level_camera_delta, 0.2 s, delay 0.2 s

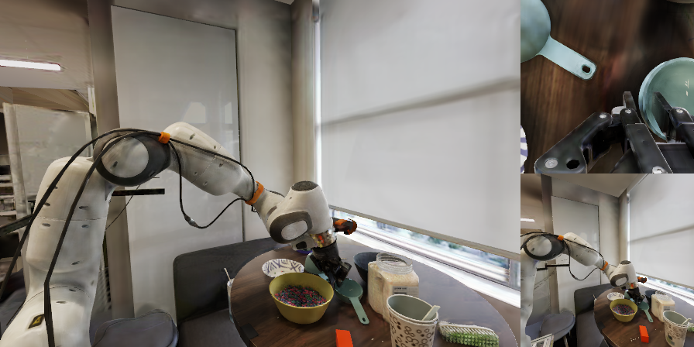R 224 390 704, 32 91 27, 63 1 -78, 24. Camera 434, 0 7 100, 100 3 0

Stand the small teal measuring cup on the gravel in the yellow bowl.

R504505504501500500476
